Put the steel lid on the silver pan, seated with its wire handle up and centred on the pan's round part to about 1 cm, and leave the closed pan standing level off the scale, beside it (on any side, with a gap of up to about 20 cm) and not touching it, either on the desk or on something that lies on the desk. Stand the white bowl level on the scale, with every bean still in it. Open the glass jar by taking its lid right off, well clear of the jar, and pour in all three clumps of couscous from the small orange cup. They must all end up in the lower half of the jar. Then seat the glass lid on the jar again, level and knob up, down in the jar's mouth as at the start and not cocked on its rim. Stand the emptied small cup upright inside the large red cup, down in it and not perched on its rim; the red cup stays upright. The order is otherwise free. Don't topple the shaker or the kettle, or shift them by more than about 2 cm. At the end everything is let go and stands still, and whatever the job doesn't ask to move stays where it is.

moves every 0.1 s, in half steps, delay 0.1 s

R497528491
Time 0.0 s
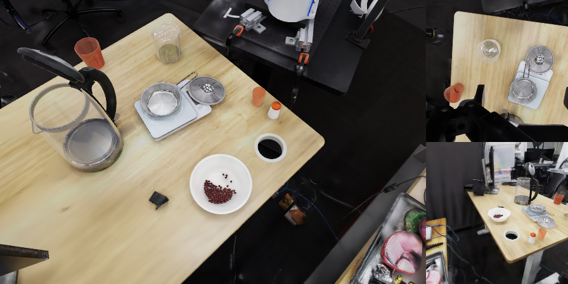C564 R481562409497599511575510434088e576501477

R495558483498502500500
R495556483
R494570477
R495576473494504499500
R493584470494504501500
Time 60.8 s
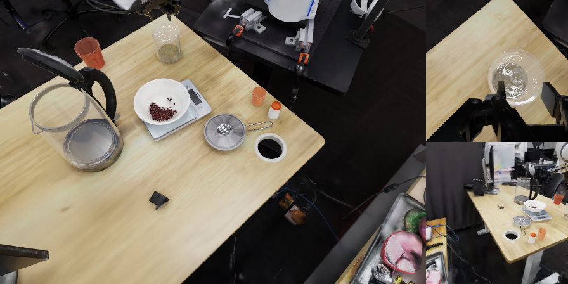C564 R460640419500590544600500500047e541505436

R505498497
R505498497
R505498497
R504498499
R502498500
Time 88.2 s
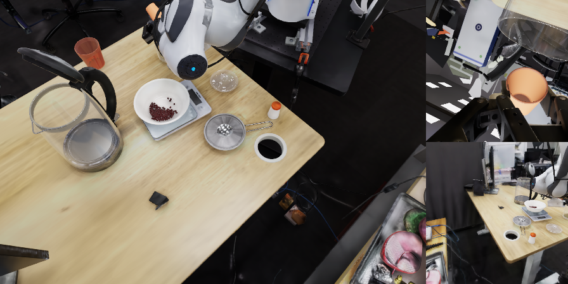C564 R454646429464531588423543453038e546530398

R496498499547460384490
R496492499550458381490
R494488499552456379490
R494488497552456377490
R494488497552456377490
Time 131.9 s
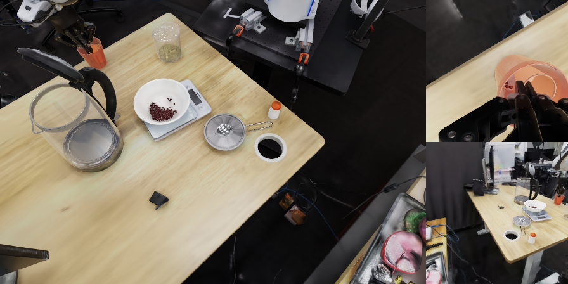C564 R398667413514599504597485520004e494549432

R475516493
R479514494
R482510497
R488506498
R494502499
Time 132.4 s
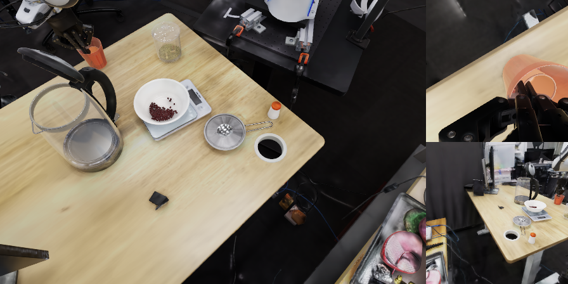C564 R395669412513599503597487520004e493551432

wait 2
R504502501
R504502501
R504502501
R504500501
R504500501
R504500501
R504500501
R504500501
R504500501
R504500501
R504500501
R504500501
R504500501
R504500501
R504500501500500500514
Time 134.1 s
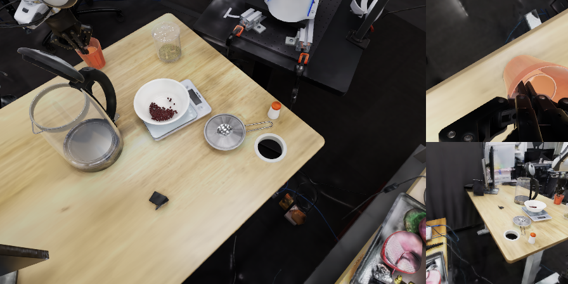C564 R395669412512599503597487520004e493552432

R504500501500500500509
R504500501500500500508
hold
R500494500
R498492500
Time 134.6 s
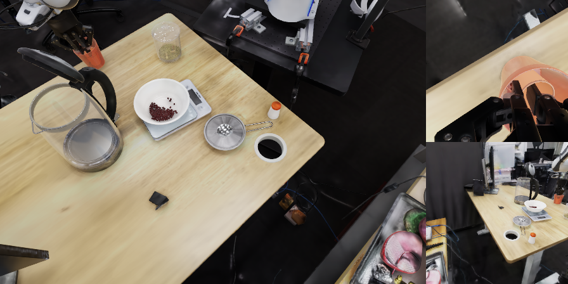C564 R396670412513599503597487520013e493552432

R498492500
R498492500
R498492500
R498492500
R498494500
R500478500
R502464500
R506436503
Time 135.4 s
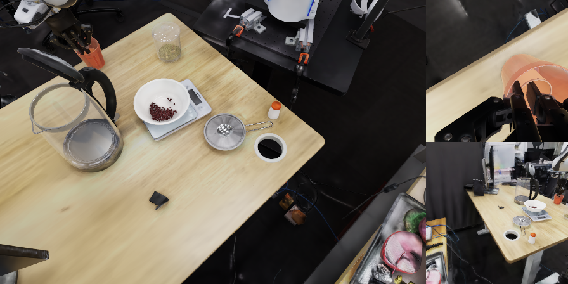C564 R395668411512599503597488520013e493551432

R509412504
R515402505
R519402507
R521426510503500496519
R523452510505500497519
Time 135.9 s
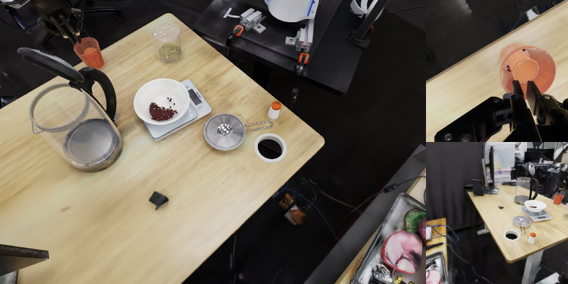C564 R394651410511599500597489520016e496544434

R523474510507500497533
R521484510507500497523
R521486508507498497530
R519482507507498497521
R519478507507500497533
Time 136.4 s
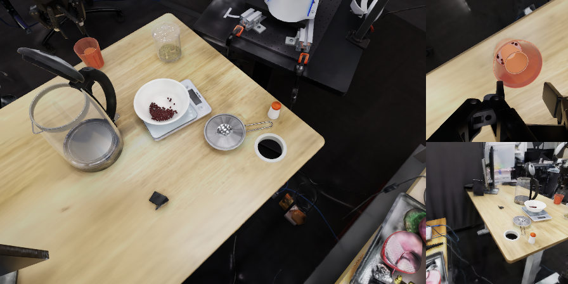C564 R396647410511599499597489520052e499539434

R519476507507500497527
R523472506509500497524
R528468505509500497515
R525474507509500497506
R519482509509500497500
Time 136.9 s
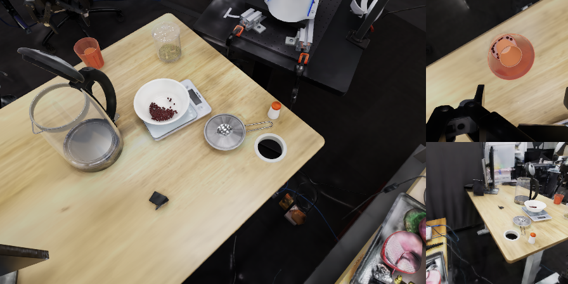C564 R398643408512599499597489521088e501536434

R514492515508502499500
R509498516508502499500
R507500516508502499500
R505500515508502499500
R504500511508502499500
